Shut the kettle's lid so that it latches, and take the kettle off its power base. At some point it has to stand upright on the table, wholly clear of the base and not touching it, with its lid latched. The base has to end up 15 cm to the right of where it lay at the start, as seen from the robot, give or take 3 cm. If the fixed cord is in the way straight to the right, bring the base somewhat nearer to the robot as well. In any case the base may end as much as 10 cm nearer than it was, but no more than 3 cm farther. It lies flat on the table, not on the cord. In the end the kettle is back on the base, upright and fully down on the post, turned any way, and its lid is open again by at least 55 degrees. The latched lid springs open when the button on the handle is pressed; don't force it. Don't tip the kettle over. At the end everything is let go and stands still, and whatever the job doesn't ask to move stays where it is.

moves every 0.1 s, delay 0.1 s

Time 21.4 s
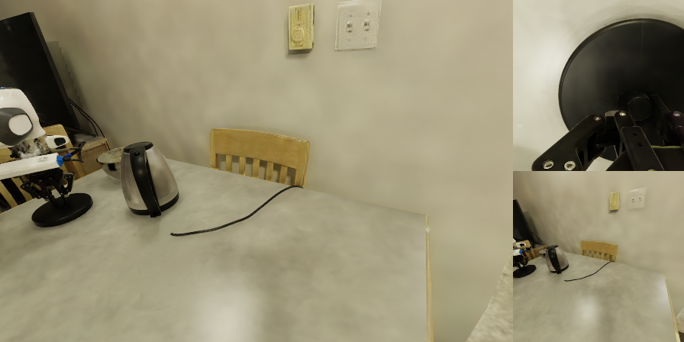C527 R340604416499600500407499462026e358477316

R500494498
hold
hold
R499498502
R500498501
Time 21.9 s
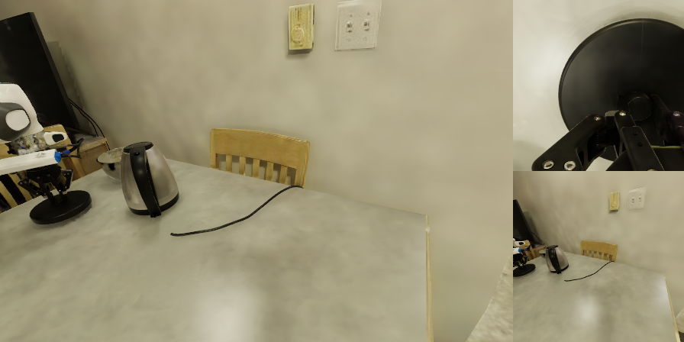C527 R340602415499600500407499462026e358475315

R500498500
hold
hold
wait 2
R511500494
R521500487
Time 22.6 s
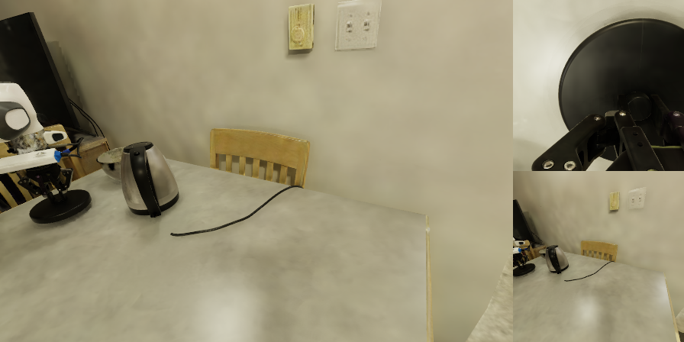C527 R341601415499600500408499462026e359474314

R529500482
R528500482
R526500482
R526500483
R527499483
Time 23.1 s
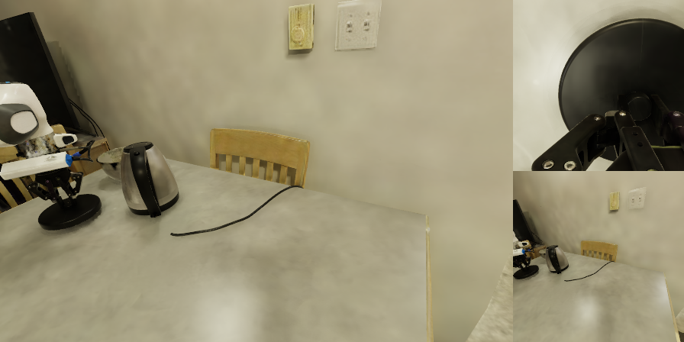C527 R354601406499600500407499462026e363468310

R526500484
R515500490
R512500492
R511500492
R515500491
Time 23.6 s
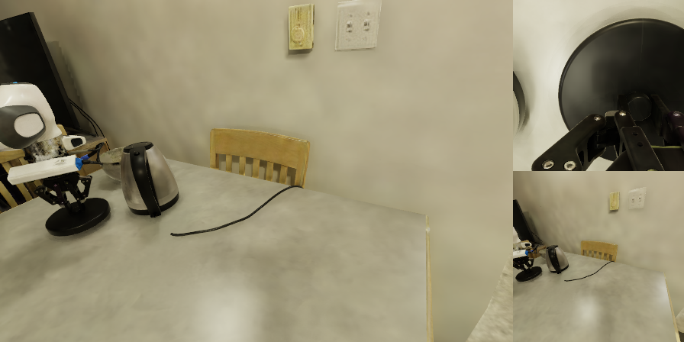C527 R365601399499600500407499462026e367464307

R512500493
R504500497
R501503499
R503505499
R504507499
